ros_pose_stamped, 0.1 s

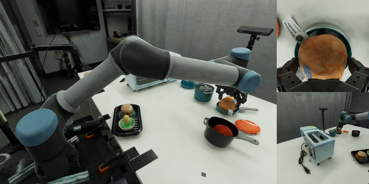R 869 -197 56, 17 0 -99, 0 100 0, 85. Camera 121 -479 512, 44 75 -50, 85 -53 -5
pose: {position: {x: 0.8686, y: -0.1965, z: 0.0562}, orientation: {x: 0.001, y: 0.996, z: 0.000, w: 0.086}}
gripper: {position: 0.0847}

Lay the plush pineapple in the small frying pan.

pose: {position: {x: 0.8620, y: -0.1971, z: 0.0957}, orientation: {x: 0.001, y: 0.996, z: 0.000, w: 0.086}}
gripper: {position: 0.0849}
